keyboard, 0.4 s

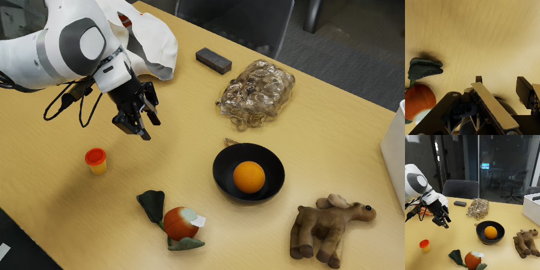R -116 613 555, 38 92 -12, 39 -4 92, 46. Camera 735, 1 75 66, 100 -1 0

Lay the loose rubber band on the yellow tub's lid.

> d53 f3 w12 i2 e4 j4 x10
